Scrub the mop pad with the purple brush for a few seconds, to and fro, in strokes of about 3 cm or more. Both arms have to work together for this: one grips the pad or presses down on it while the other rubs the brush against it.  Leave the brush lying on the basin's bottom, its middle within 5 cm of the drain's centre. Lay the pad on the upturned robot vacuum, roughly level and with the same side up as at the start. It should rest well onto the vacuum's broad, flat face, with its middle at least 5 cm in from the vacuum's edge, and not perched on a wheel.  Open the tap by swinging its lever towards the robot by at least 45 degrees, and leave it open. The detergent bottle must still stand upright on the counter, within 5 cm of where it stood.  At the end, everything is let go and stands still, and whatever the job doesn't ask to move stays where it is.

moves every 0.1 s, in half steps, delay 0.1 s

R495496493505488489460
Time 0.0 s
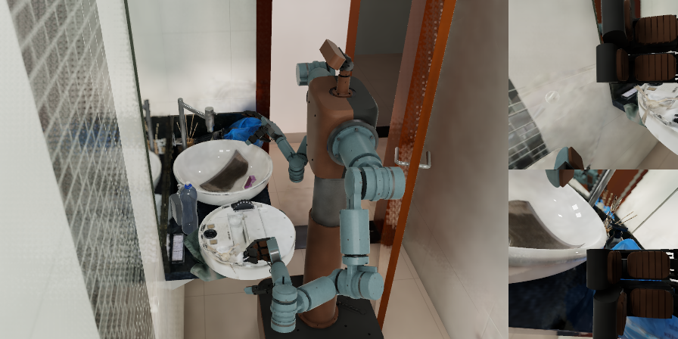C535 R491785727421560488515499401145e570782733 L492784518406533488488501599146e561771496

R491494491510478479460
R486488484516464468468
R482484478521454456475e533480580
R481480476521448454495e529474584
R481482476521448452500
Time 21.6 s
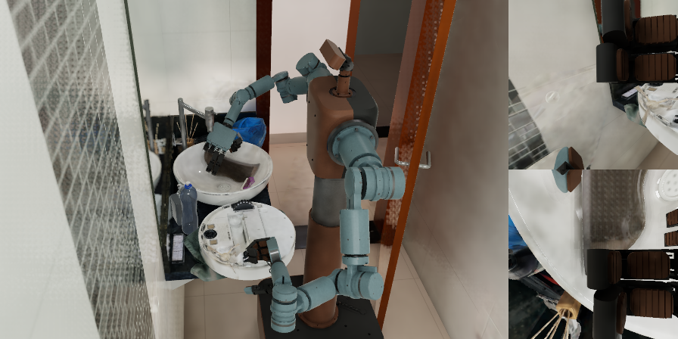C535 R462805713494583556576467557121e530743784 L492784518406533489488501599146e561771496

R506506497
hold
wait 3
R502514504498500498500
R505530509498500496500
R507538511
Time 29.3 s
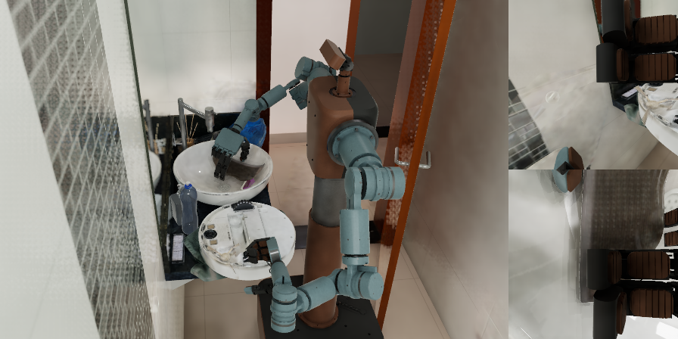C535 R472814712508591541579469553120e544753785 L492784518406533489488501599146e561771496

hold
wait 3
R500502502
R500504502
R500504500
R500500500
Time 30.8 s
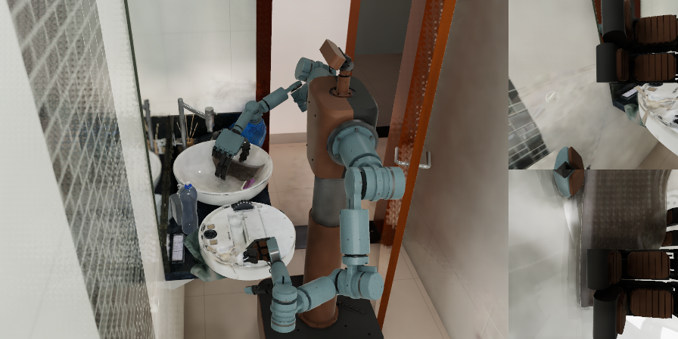C535 R473815712506593536579473556107e547756783 L492784518406533489488501599146e561771496

R504504500496498500478
R502504500498502498483
R500500500500500500487
R500500500500500500488
R500500502500500500488
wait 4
R498496500
R498492498502500502490
R498480496
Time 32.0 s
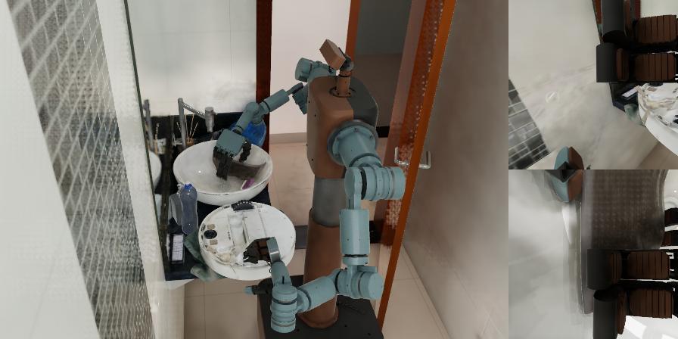C535 R473815711506594535578474557103e548757783 L492784518406533489488501599146e561771496

R499468494
R496462496
R494462495
R496478498
R498494500
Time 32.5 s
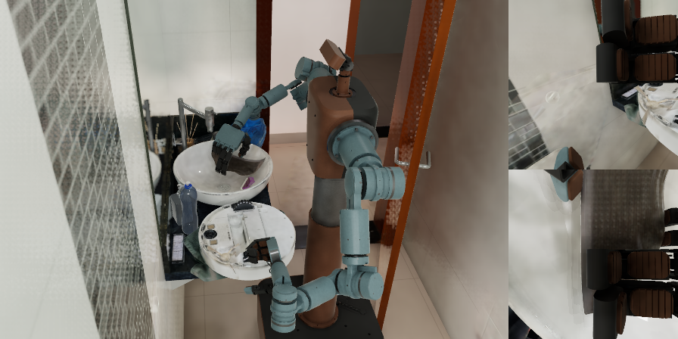C535 R472807710505594535578475557103e546753785 L492784518406533489488501599146e561771496

hold
hold
R505486487498498500490
R511472471494496499490
R517456452492492501490
R523446436490490501490
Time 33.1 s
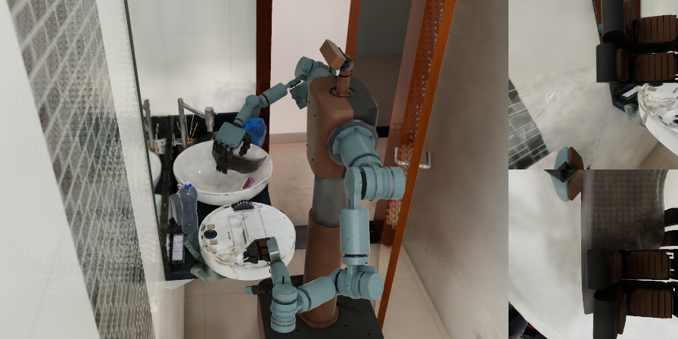C535 R474803705505595532577476559103e544752786 L492784518406533489488501599146e561771496

R527446422490488501490
R527448414492488501490
R530452411494486501490
R530458409494486501490
R528462409494486503490
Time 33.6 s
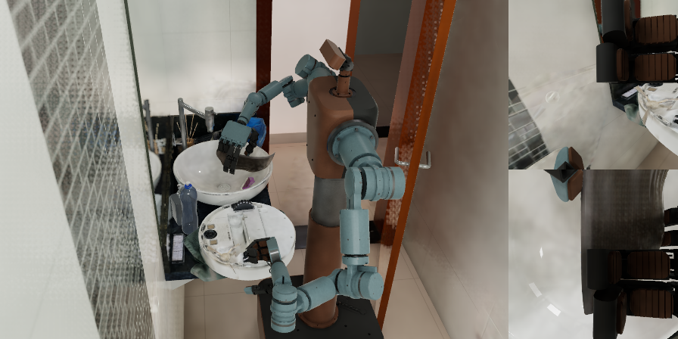C535 R482790684503597525570480568103e533748783 L492784518406533489488501599146e561771496

R528464409494486503490
R522474412496490502490
R515482415498492504490
R510488423498492504490
R508494426500494504490
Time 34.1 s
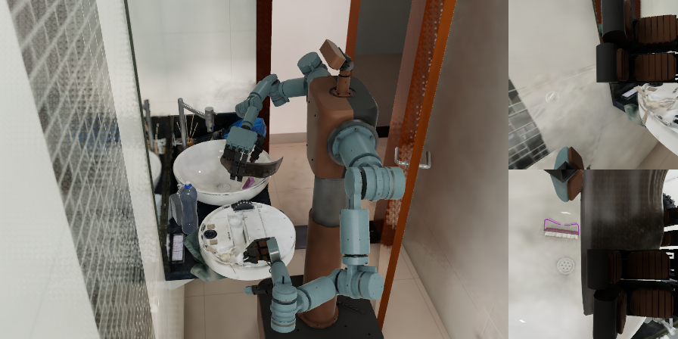C535 R488783661501598520564484575103e515744772 L492784518406533489488501599146e561771496

R507498418500496504490
R504496406499494506490e476556409
R512500395498494502490
R514502389496494500490
R510512386496494500490
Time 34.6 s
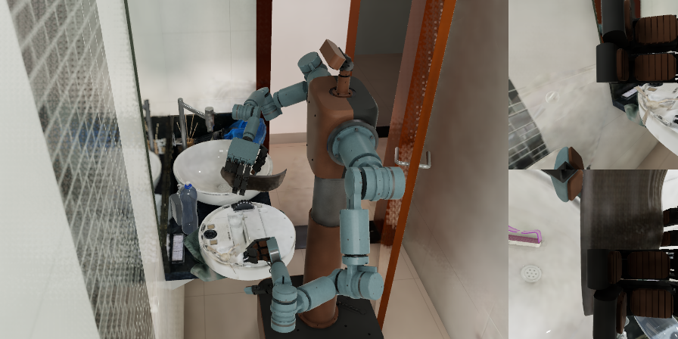C535 R490783637498598520561486578103e506750751 L492784518406533489488501599146e561771496

R506522386
R500536387e502518392
R498546391
R500552411
R497554431
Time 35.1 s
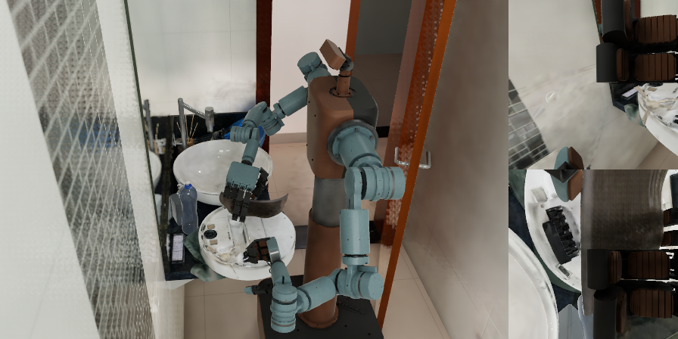C535 R491793606499598518559486579103e504753723 L492784518406533489488501599146e561771496

R496550459
R498544480
R499532494
R500522498e493484489
R500512500e495488493
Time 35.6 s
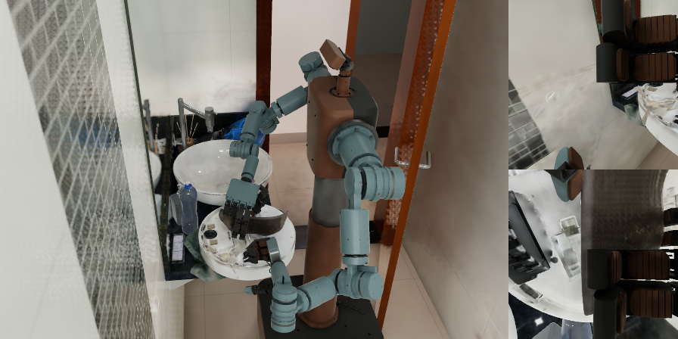C535 R490803600499598518559486580103e502747714 L492784518406533489488501599146e561771496

R498506502
hold
hold
R500502500500500500538
R500502500500500500538
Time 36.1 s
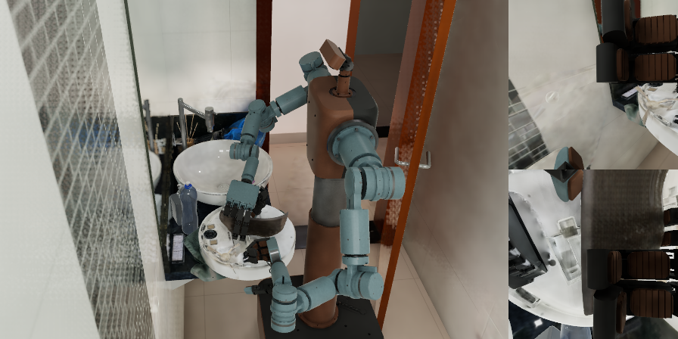C535 R490804600499598518559486579104e501746713 L492784518406533489488501599146e561771496

R500500500500500500519
R500500500500500500505
hold
hold
hold
